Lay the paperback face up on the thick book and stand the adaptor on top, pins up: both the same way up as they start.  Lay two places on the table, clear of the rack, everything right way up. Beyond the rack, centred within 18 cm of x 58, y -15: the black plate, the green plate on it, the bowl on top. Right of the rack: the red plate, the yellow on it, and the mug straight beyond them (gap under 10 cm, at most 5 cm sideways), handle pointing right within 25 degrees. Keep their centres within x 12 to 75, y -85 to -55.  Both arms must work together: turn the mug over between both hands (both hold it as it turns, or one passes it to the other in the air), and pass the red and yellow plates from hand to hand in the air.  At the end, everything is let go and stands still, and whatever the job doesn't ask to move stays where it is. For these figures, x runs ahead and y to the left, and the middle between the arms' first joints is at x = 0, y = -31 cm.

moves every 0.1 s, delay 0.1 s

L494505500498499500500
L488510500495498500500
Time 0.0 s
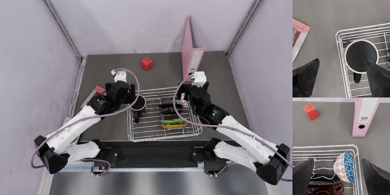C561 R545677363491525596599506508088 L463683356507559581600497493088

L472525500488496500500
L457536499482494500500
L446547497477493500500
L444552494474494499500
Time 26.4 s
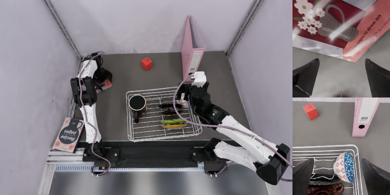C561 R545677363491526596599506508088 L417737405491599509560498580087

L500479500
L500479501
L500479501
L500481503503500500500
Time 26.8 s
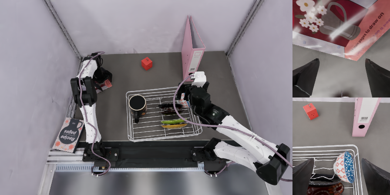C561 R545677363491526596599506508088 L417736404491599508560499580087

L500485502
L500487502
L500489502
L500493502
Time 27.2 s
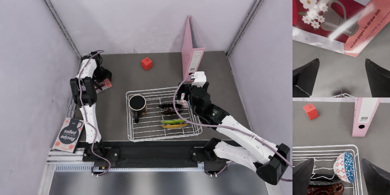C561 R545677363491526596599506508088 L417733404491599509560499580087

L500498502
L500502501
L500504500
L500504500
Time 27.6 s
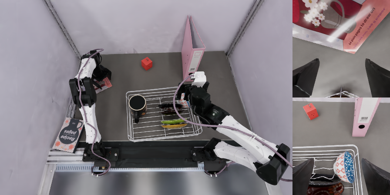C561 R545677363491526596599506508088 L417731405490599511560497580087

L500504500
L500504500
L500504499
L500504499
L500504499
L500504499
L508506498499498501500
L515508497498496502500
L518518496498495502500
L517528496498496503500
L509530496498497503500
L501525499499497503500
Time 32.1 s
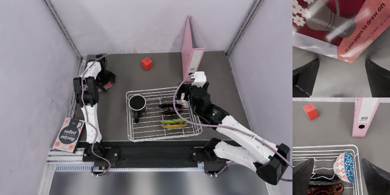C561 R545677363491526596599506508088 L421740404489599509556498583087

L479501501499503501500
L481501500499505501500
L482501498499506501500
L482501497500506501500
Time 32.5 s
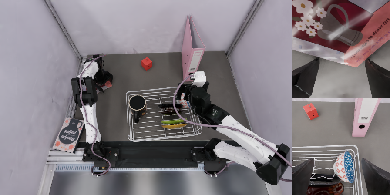C561 R545677363491526596599506508088 L417740404489599509557499582087

L481501496500506501500
L480501495500506501500
L479502494500506501500
L478502494500506501500
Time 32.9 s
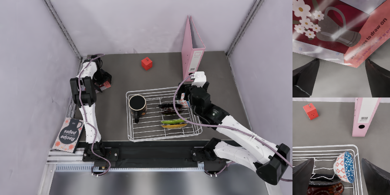C561 R545677363491526596599506508088 L414740404489599509561499579087

L477502493500506501500
L477502493500506501500
L477502493500507501500
L477502493499507501500
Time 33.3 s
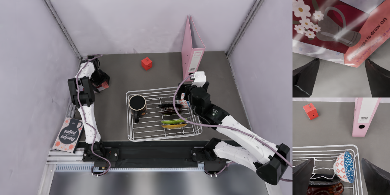C561 R545677363491526596599506508088 L411740403490599510565499576087

L477502494499507501500
L478502494500507501500
L479502494500506501500
L480502494500507501500
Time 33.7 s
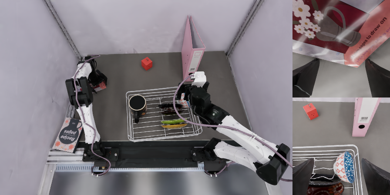C561 R545677363491526596599506508088 L406740402490599511568499573087

L480502494500507501500
L478502494500506501500
L477502494500506501500
L477502494500506500500
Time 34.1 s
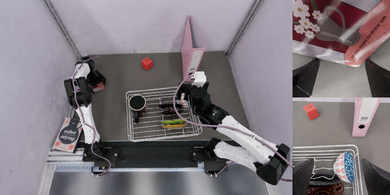C561 R545677363491526596599506508088 L403740401490599511572500569087

L478502495500506500500
L479502495500506500500
L481502496500507500500
L483502497500507500500
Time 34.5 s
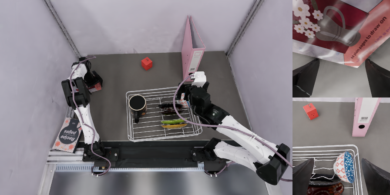C561 R545677363491526596599506508088 L398740400490599511575500566087

L484501497500507500500
L483501497500507500500
L481501497500506500500
L484501498500505500500
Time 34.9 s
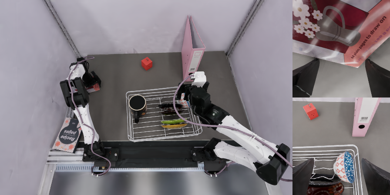C561 R545677363491526596599506508088 L395740399490599512578500562087

L488501499500503500500
L491501500
L493501501
L493496501
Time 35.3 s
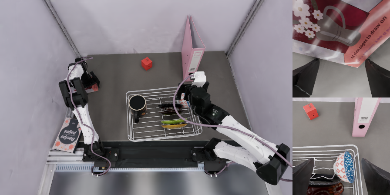C561 R545677363491526596599506508088 L393740398491599512579500561087

L493491501
L494482501
L495473500
L497471501
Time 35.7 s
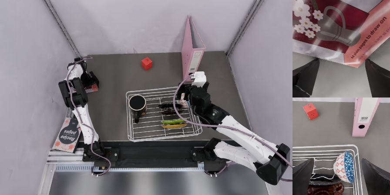C561 R545677363491526596599506508088 L392740398491599512580500560087

L498472500
L500478499
L500482498
L500484500
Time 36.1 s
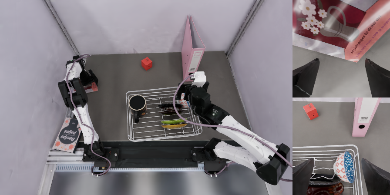C561 R545677363491526596599506508088 L392736399490599511580501560087

L499484501
L499484502
L499484503
L499485503
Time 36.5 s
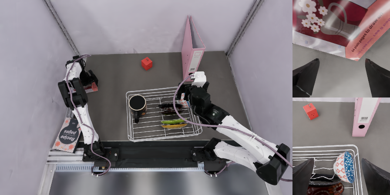C561 R545677363491526596599506508088 L392736398491599510580501560087

L499487503
L500490501
L500491501
L500492502
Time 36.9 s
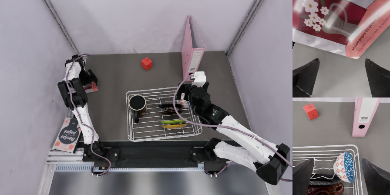C561 R545677363491526596599506508088 L391734398491599511580501560087

L500493502
L501496502
hold
L501502500
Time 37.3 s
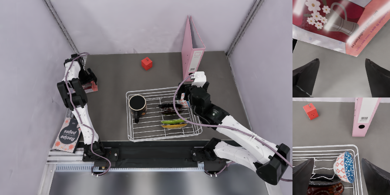C561 R545677363491526596599506508088 L391732399490599512580501560087

L501503500
L501503500
L501502499
L501502499
L501503499
L501502499
L501502499
L501502499
L498501498501505501460
L494501496502509504460
L487499492505521509460
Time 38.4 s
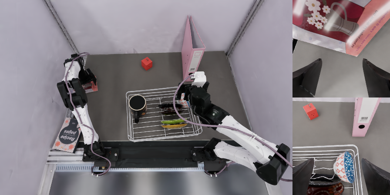C561 R545677363491526596599506508088 L391732398490599512581501559064

L479494492509531515486
L471489494514539520490
L464485499517544524500
L460486502519546527500
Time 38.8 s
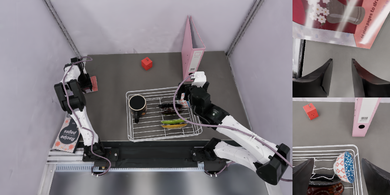C561 R545677363491526596599506508088 L389732392487597519593505535036

L458488505519547528500
L459489505518548529500
L460488506519549530500
L463486507519549530500
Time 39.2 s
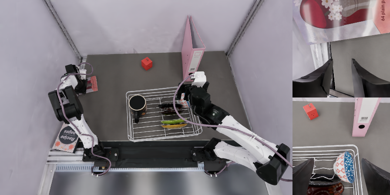C561 R545677363491526596599506508088 L380730386480590539597523496036

L466484508520550530500
L468482510521550531500
L471481510521550531500
L474481509522550532500
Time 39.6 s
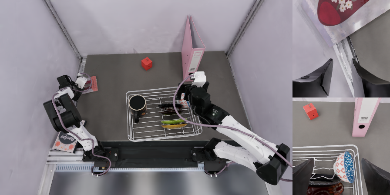C561 R545677363491526596599506508088 L370729381481579558580547462036

L477479508522550533500
L483491509520544530500
L488502510519539527500
L496516514515528519500
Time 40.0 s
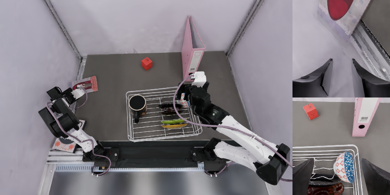C561 R545677363491526596599506508088 L361727377489566575548569446036

L501531514510520512500
L505531512506513506500
L504523509506508504500
L503511507505506503500
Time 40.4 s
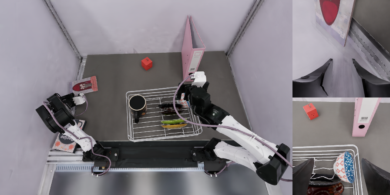C561 R545677363491526596599506508088 L360735379495560580530577444036

L504506506505504502500
L505506504503503500500
L505508502502503499500
L506510501502503498500
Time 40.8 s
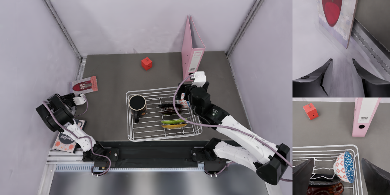C561 R545677363491526596599506508088 L359735380495557582526580446036

L506510501501503498500
L506510500501502498500
L504506500
L502502501
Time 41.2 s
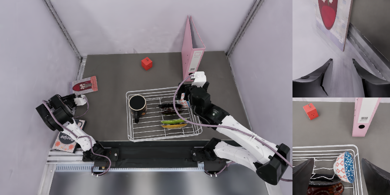C561 R545677363491526596599506508088 L361737380497557582526580446036

hold
hold
hold
hold
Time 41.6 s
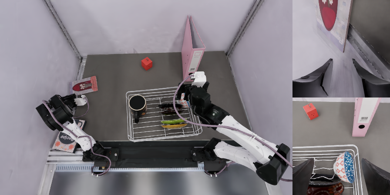C561 R545677363491526596599506508088 L361737380497556583526581447036

hold
L500504505
L500507510
L499510516
L498507523
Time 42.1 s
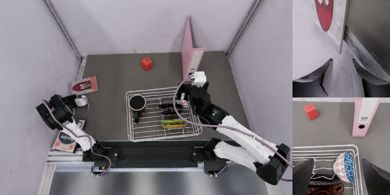C561 R545677363491526596599506508088 L361739381498557582527580446036

L496504525
L497507522
L497509517499497500500
L498510513498497499500
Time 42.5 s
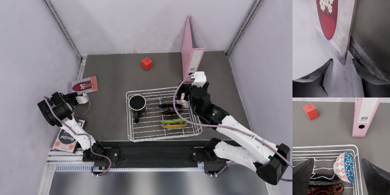C561 R545677363491526596599506508088 L360741387498554584524582448035

L500509509498497499500
L502508505497498498500
L503508502497498498500
L503507501496498497500
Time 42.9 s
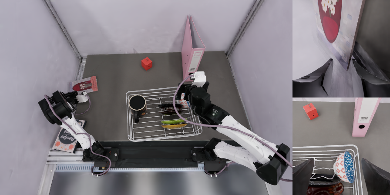C561 R545677363491526596599506508088 L359741389497553585524583449035

L503507501496498497500
L503508501496498497500
L503507501496498498500
L503507499497499498500
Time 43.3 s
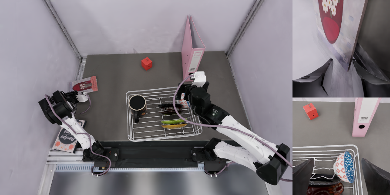C561 R545677363491526596599506508088 L359741390496553584524583449035

L503507497497499498500
L503507497498500497500
L503507497498500498500
L503507497498500498500
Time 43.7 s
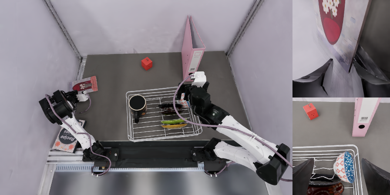C561 R545677363491526596599506508088 L359741391495554584525582449035

L503506497
L503506497498500498465
L503505497498500498465
L503494499499501499477
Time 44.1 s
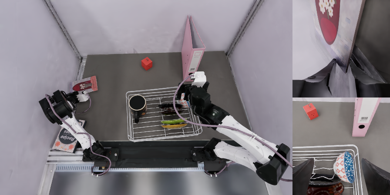C561 R545677363491526596599506508088 L360743390496555583527581448019

L503482501500501501487
L505463504500501501488
L507444505500501501488
L508429508
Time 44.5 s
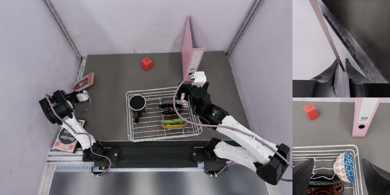C561 R545677363491526596599506508088 L360740390495556583528580447012

L509424508501502501491
L518429501498494502494
L524433493495485503500
L528434482495470508500
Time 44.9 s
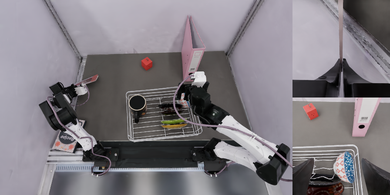C561 R545677363491526596599506508088 L366726391498562579531575442004

L528434472497458512500
L523444457497447513497
L519458442496440512497
L513467430495437514497
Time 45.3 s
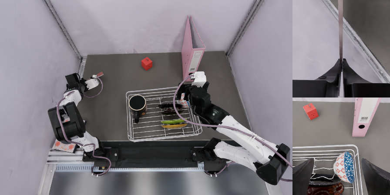C561 R545677363491526596599506508088 L384714385475571566543569442004

L511468423496436517497
L509465421500440522497
L508462422505444526497
L504470420509450530497
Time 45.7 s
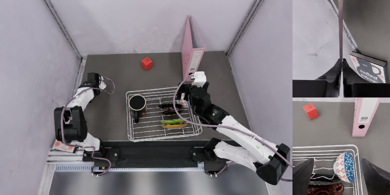C561 R545677363491526596599506508088 L394714364442575531561565455004

L502478417510456533497
L496482417514465535497
L491486416517472536497
L484487416519479533497
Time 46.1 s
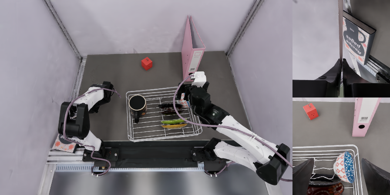C561 R545677363491526596599506508088 L398713340419559502557579477004

L480486423522485531497
L477488429524490525497
L476489433526494521497
L480504451523497515497
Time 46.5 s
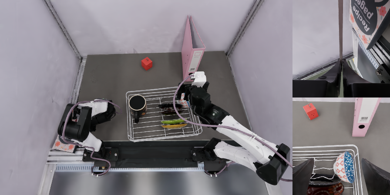C561 R545677363491526596599506508088 L394714312408536489537592491004

L484519469519500510497
L490531491513502507497
L493540504513503505497
L495538512513504503497
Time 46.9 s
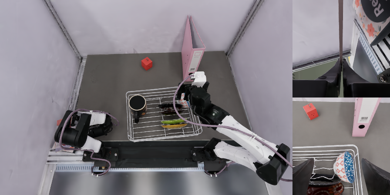C561 R545677363491526596599506508088 L390718298405529487529596499004

L496535514514504502497
L496527515515504502497
L496520515512504502497
L496513513511503502497
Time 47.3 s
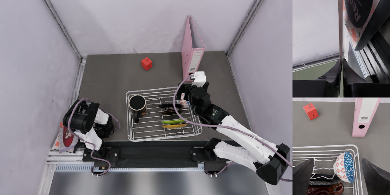C561 R545677363491526596599506508088 L390727298405528489528596501004

L497509511510503501497
L498506510508502500497
L498505509507502500497
L498504508506502500497
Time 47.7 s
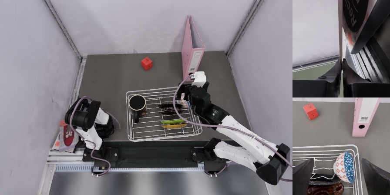C561 R545677363491526596599506508088 L390729299404527491527596505004

L498504508506502500497
L498503507505502500497
L499502506504501500497
L500502505504501500497
